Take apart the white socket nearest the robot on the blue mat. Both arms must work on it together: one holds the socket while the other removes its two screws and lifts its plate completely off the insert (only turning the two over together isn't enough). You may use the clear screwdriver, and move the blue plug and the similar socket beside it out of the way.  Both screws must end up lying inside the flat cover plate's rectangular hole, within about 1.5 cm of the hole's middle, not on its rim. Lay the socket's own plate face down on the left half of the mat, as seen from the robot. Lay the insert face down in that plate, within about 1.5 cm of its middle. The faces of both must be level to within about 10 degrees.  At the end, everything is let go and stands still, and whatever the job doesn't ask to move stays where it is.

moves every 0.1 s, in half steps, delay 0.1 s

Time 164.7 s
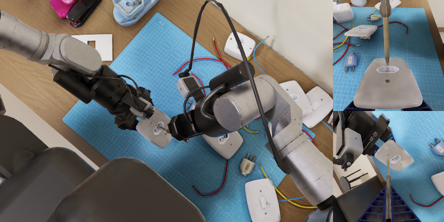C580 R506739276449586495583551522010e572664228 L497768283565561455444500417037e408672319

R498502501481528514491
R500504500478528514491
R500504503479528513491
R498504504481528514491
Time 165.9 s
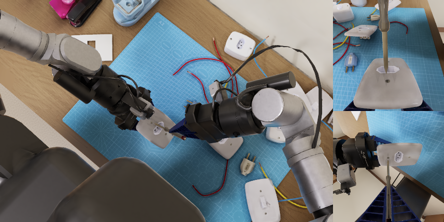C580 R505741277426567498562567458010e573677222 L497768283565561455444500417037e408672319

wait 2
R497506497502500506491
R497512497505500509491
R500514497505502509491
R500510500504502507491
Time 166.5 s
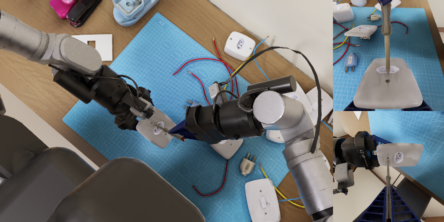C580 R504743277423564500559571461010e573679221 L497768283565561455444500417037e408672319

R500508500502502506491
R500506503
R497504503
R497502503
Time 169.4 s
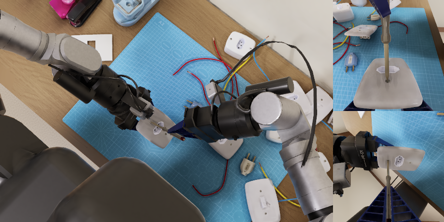C580 R504745278425566500564572473010e572680221 L496768283565561456444500417037e408672319

R497500500510488494491
R499500498
hold
hold
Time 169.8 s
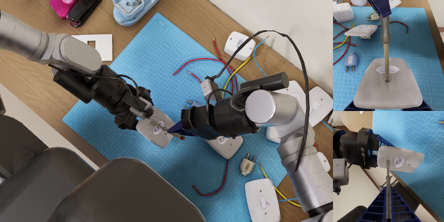C580 R504745278427569499567571480010e572679222 L496768283565561456444500417037e408672319

R499500498503496497491
R499500498509490495491
R499500498512486492491
R499500498512486492491
R500500500513484491491
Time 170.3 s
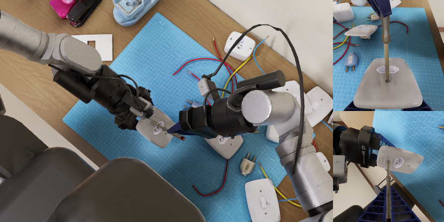C580 R504745278431572498572569490010e572677223 L496768283565561456444500417037e408672319

R500498500515482490491
R500498500518478487491
R500498500521476484491
R499498498522474483491
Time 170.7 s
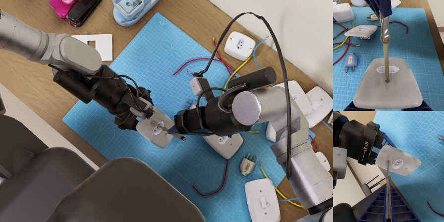C580 R504744278438578498578562510010e572675224 L496768283565561456444500417037e408672319

R499500498524474485491
R500500500522474486491
R500498500521474484491
R499498498521474484491
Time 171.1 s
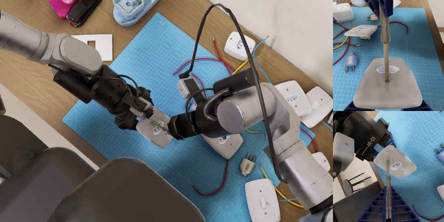C580 R504744278447585501580550534010e572672225 L496768283565561456444500417037e408672319

R499500498524474485491
R499500498524474485491
R499500498522474486491
R500500500521474484491
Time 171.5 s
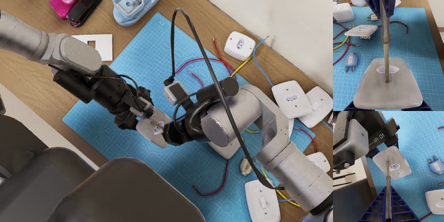C580 R504744278456590506576533556010e572669226 L496768283565561456444500417037e408672319

R499500498521474484491
R499500498524474485491
R499500498524474485491
R499500498521474484491
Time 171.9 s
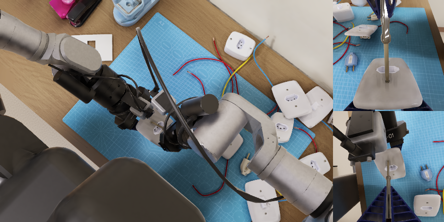C580 R504744278465592514567514573010e573667226 L496768283565561456444500417037e408672319

R500500500521474484491
R502500499524472485491
R502498499524474485491
R500498497521474484491
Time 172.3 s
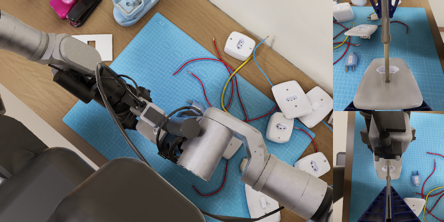C580 R504744278471593523552495585010e573666226 L496768283565561456444500417037e408672319

R502498499521474484491
R503498497522474483491
R503498497524474485491
R503498497522474486491
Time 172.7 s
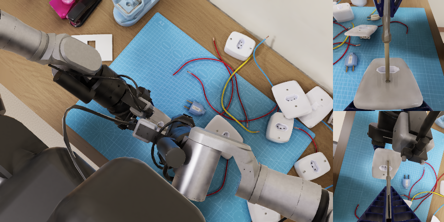C580 R504744278476591534533475591010e574666226 L497768283565561456444500417037e408672319

R502500499521476484491
R502500499522476483491
R502500499522474483491
R503498497521474484491
